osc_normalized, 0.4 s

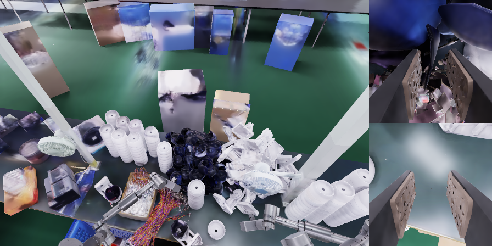R 240 -379 148, 25 3 -97, 11 -99 0, 29. L 500 56 92, 12 -42 -90, -55 -78 29, 23. Camera -66 -12 1433, 66 0 -75, -2 -100 -2

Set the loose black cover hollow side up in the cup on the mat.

[0.000, 0.000, 0.000, 0.000, 0.000, 0.000, 0.25, 0.004, -0.007, -0.023, 0.000, 0.000, 0.000, 0.47]
